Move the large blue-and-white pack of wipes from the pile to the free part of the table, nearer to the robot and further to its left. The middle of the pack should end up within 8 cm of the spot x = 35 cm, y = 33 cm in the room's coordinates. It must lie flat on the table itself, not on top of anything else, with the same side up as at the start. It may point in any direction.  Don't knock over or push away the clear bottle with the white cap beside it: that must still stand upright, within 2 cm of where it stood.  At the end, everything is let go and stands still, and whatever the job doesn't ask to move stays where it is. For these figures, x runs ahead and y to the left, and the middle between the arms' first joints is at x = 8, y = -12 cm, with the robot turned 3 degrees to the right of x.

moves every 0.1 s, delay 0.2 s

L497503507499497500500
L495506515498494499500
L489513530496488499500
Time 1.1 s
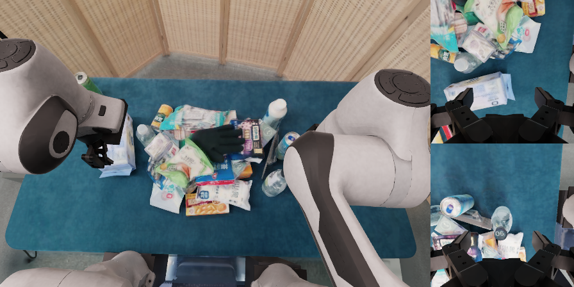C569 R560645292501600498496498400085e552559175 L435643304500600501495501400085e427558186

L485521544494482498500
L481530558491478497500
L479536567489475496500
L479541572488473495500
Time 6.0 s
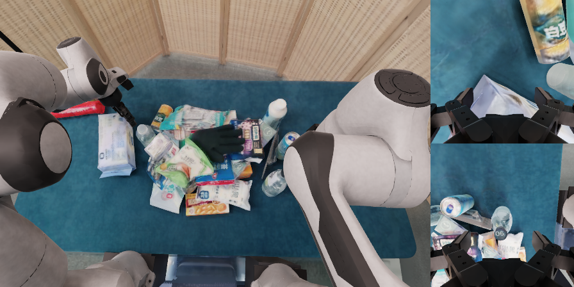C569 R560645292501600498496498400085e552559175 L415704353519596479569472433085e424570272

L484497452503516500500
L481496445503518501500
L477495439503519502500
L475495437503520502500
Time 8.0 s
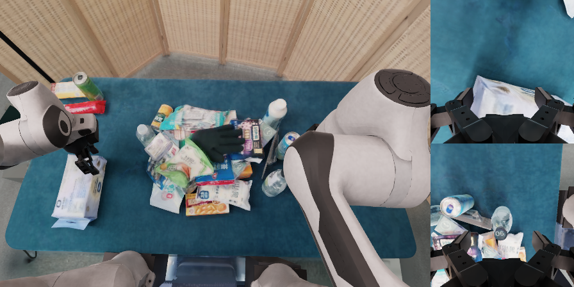C569 R560645292501600498496498400085e552559175 L398692308512596474532472410085e423554239

L502463495501503504500
L500481495500503504500
L500495495499503504500
L499501495499503504500
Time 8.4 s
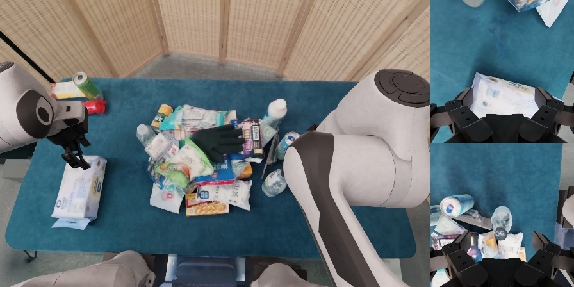C569 R560645292501600498496498400085e552559175 L399677308512596476532474409085e425551228

L499502496499503504500
L499502496499503504500
L500502496499502503500
L501502497
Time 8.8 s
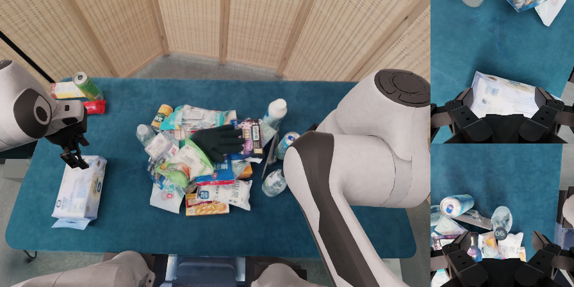C569 R560645292501600498496498400085e552559175 L399677307510596476531473409085e425551227

L501501498
hold
hold
hold
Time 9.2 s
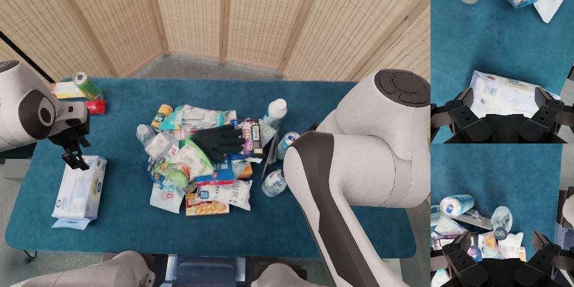C569 R560645292501600498496498400085e552559175 L399677307509596474530473409085e425551227

hold
hold
hold
hold
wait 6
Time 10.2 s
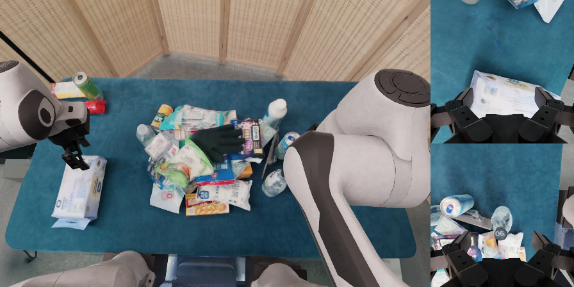C569 R560645292501600498496498400085e552559175 L399677307508596475530474408085e425551226

hold
hold
hold
hold
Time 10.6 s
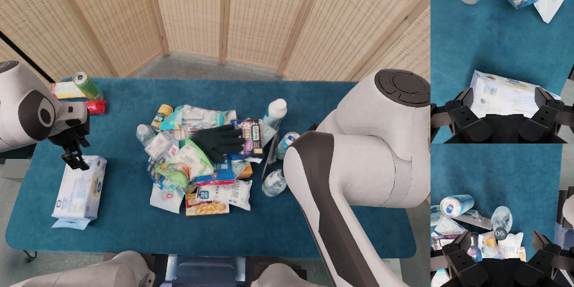C569 R560645292501600498496498400085e552559175 L399677307508596475530474408085e425551226

done
